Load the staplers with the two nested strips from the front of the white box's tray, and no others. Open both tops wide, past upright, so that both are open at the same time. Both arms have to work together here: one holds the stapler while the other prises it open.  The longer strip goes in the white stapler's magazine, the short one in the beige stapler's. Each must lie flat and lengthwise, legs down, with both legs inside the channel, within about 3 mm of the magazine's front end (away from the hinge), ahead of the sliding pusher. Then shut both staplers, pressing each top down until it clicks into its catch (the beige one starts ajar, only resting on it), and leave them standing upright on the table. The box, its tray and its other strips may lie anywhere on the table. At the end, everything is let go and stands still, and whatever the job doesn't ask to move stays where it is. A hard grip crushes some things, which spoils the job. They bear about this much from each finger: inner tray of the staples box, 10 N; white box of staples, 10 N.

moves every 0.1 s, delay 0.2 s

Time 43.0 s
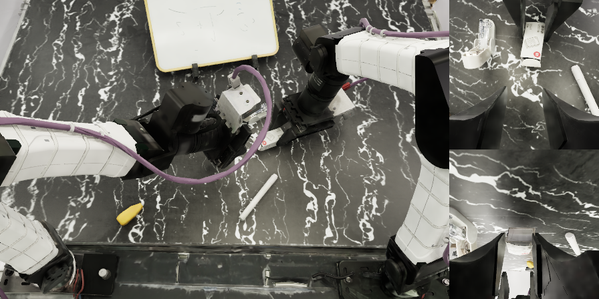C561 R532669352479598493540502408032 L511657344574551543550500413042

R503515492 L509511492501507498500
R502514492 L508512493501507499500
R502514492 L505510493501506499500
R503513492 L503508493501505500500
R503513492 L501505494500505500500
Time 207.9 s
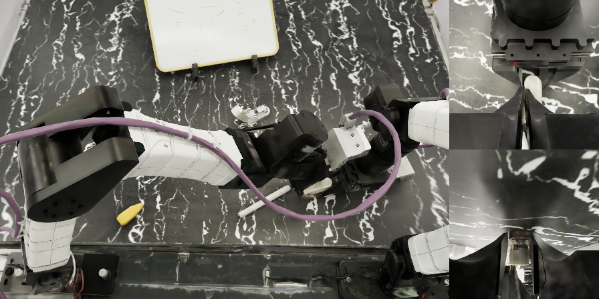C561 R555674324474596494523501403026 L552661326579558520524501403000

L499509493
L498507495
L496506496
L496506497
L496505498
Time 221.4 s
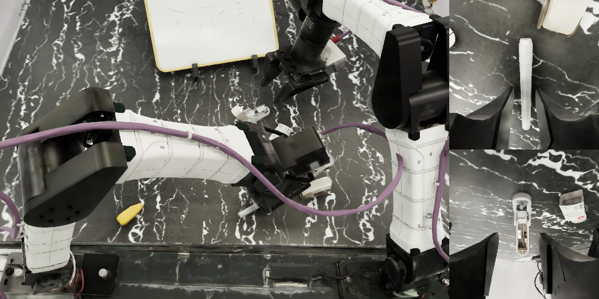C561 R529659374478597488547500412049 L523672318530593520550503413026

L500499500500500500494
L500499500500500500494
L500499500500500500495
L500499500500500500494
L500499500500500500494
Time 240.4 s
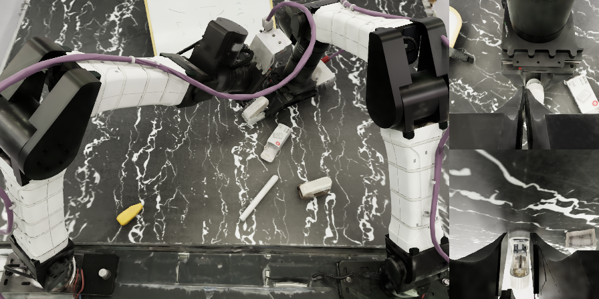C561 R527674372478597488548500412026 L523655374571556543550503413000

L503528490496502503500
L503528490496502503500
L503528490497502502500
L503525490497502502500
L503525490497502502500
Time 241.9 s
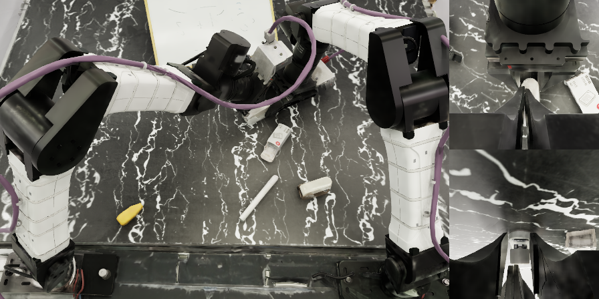C561 R527674372478597488548500412026 L524661373571556541549503413000

L497508495497500502500
L497508495497500502500
L497507496497500502500
L497506496497500502500
L497505496498500502500
L497504498
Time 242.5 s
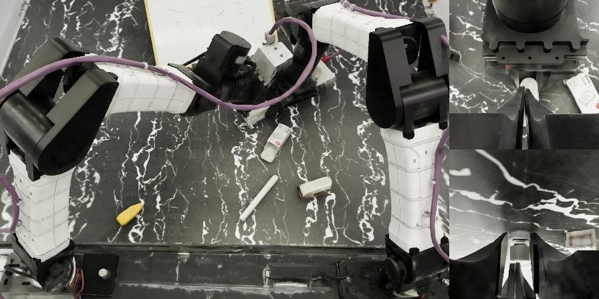C561 R527674372478597488548500412026 L524662372571557541548502413000

L498503499
L498502499
L498502499
L498502499
L498502500
L498502500
L498502500
L499499499
L500496498
L500493497499501501500
L501489497
L500485496
L498480495
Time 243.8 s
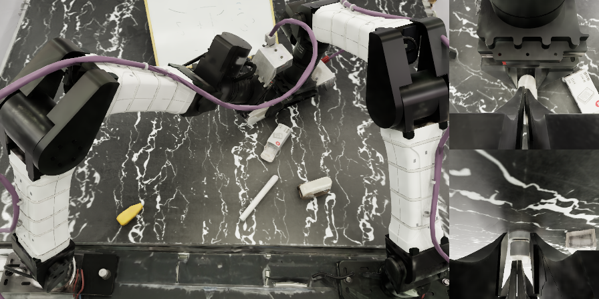C561 R527674372478597488548500412026 L524663372571558540548502412000

L497476495
L497472496
L500474499502501498500
L502477501503501497500
L505477504504501496500
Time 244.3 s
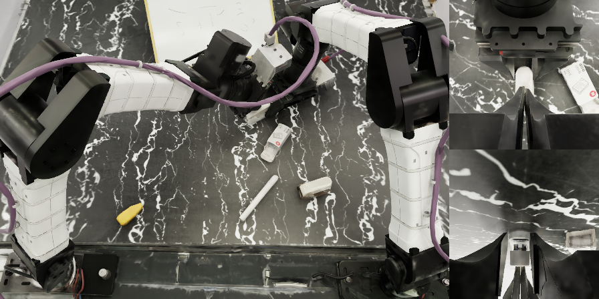C561 R527674372478597488548500412026 L522662369568563537548500412000

L506477505505501495500
L506477505505501495500
L506476505505501495500
L506477506505501495500
L507477507505501495500
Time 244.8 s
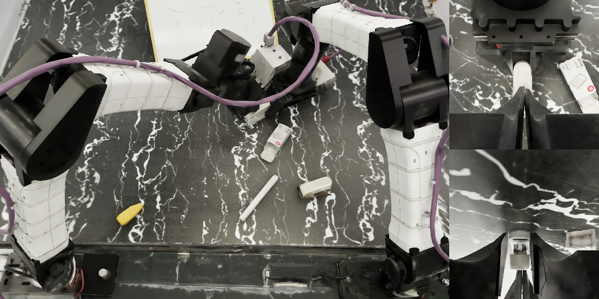C561 R527674372478597488548500412026 L521662368567564536548499412000

L508477509506500494500
L508477510507500494500
L508478510507500494500
L507483510506500495500
L506489508504500497500
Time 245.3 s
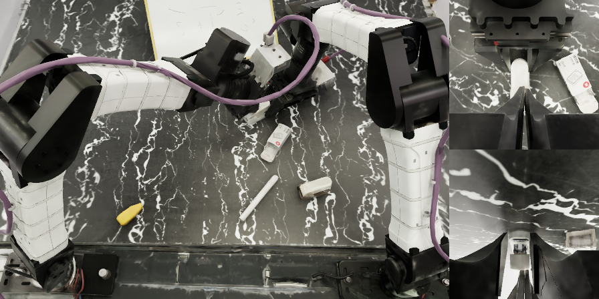C561 R527674372478597488548500412026 L521661367568565535547498412000

L504495506502500498500
L502497504
L502499503
L501501502
L500502501
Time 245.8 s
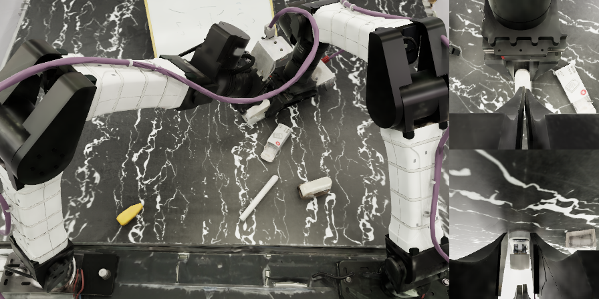C561 R527674372478597488548500412026 L523656369571559538547500412000

L499503500
L499504499
L499505499
L499505499
L499504499
L499505499
L499505499
R501498500500500500524 L499504499499500501540
R501496500500500500524 L499504499500500501540
R501496500500500500522 L490494493500500501540
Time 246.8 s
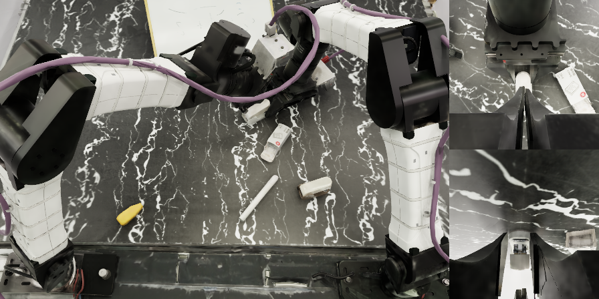C561 R527674372478597488548500412026 L523655370571559538547501412003

R504497497 L480484488500500501513
R505497496 L473477484499500501509
R506496496 L468467480
R506494497 L465460481
R507493497 L465466481
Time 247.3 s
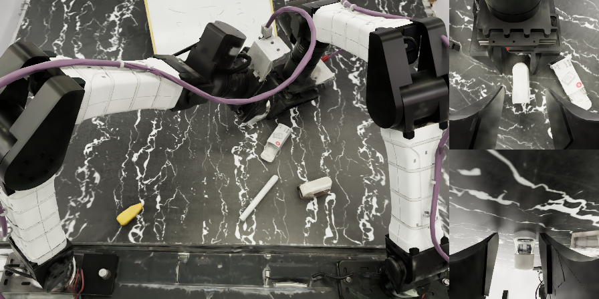C561 R527674374476597490547502412049 L521655367571560537547500412049

R511485500 L474482483
R516477503 L483496487498500503500
R518464504 L489507490497500503500
R517453507 L491509491497500503500
R512443499503498499500 L492507493498500502500
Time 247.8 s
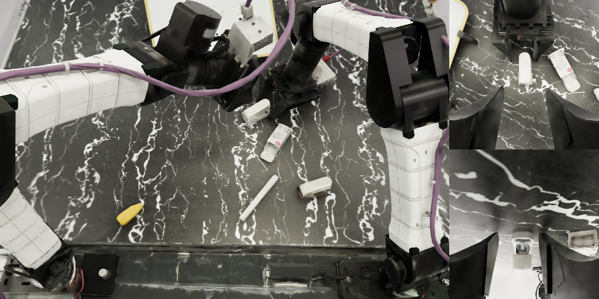C561 R528673374478597489547500412049 L512640364572557539547501412050

R508442490504498497500 L493504494
R506445483504498497500 L494502495
R504442484507498497500 L496498497
R502446483508498497500 L498495500
R500454482506499497500 L499496501
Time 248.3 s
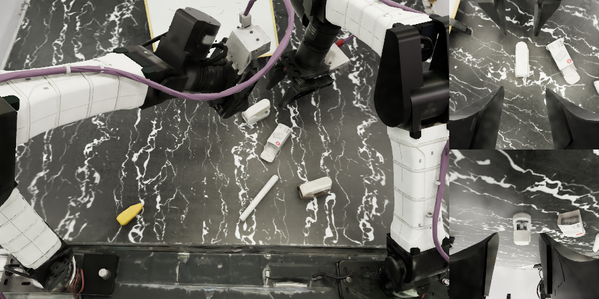C561 R533663375481598491546501411049 L511644362571560537547500412050

R501462482504500497500
R502467485504500497500
R503469486504500498500
R502468487504500498500
R501467487504500499500
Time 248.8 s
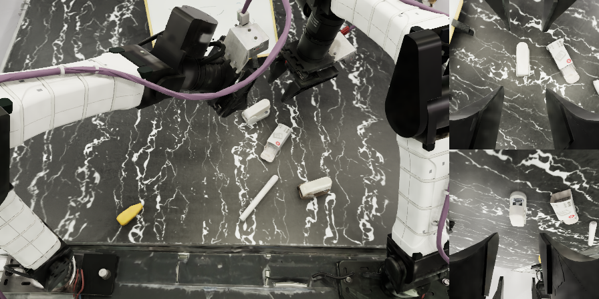C561 R533654372486599497547504412049 L510642362571559538547500412050

R501467488504500499500
R501470488504500499500
R502472489
R502475489
R502476491
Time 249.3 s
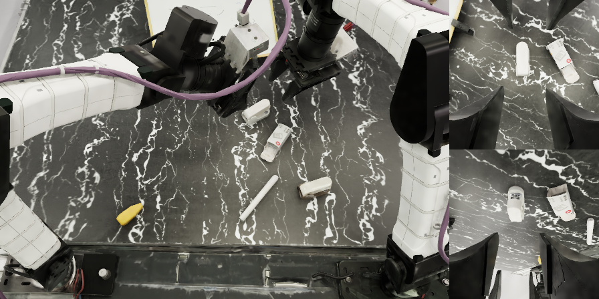C561 R533651371488599500546505411049 L510642362571559538547500412050

R501477491
R501477491
R500478492
R500484495
R500493498
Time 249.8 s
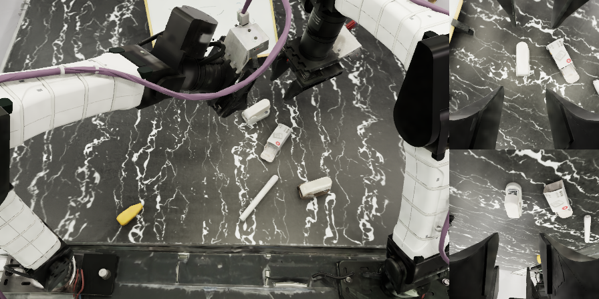C561 R533649370489599501546506411049 L510642362571559538547500412050

hold
R499502503
R499502504
R499502504
R498502504
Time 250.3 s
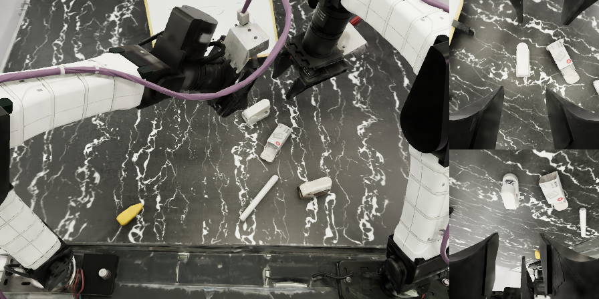C561 R533644368489599502546507412049 L510642362571559538547501412050

R499502504
R499503503
R499504502
R499504501
R499502501
hold
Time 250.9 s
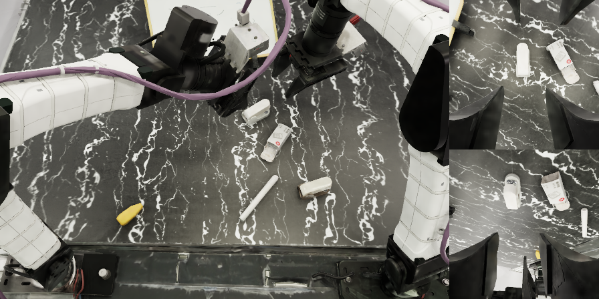C561 R533644368488599502546507412049 L510642362571559538547501412050

hold
hold
hold
hold
hold
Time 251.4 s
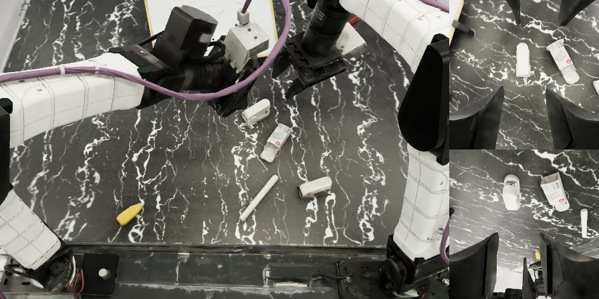C561 R533645368489599501546507412049 L510642362571559538547501412050

hold
hold
hold
hold
hold
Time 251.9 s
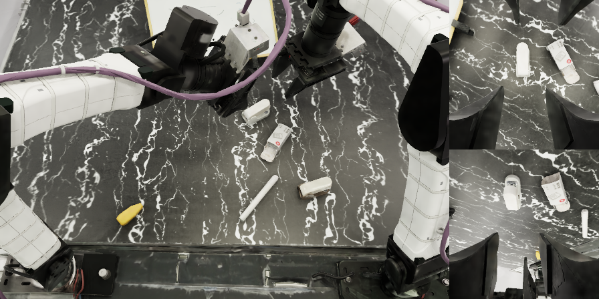C561 R533645368489599502546507412049 L510642362571559538547500412050

hold
hold
hold
hold
hold
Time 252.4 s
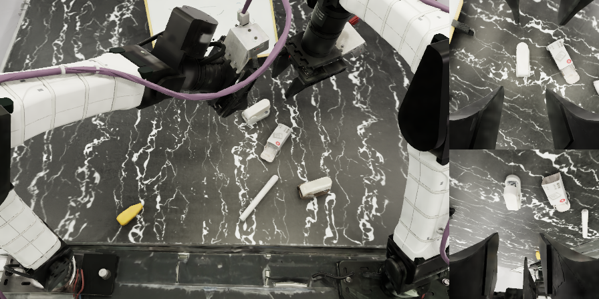C561 R533645368489599502546507412049 L510642362571559538547500412050

done
